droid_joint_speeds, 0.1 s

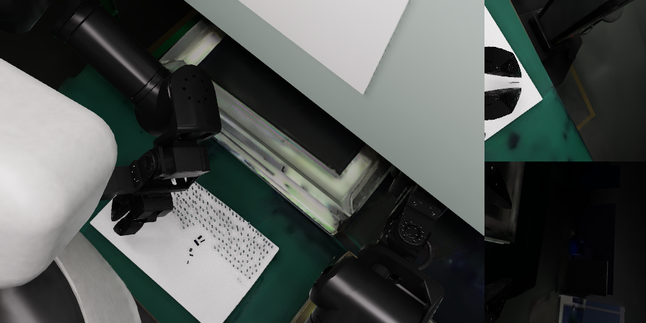R joints -2 -10 -1 -120 -8 41 8, 596 -226 277, 96 15 -25, 17 -99 3, 92. L joints -71 24 -117 -93 -9 -45 -78, 136 119 71, -51 29 -81, 51 86 0, 13. Camera 135 -197 975, 26 23 -94, 67 -74 0

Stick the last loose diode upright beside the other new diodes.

[0.00, 0.00, 0.00, 0.00, 0.00, 0.00, 0.00, 0.00, 0.09, -0.01, 0.00, 0.09, -0.16, -0.03, 0.11, 0.85]
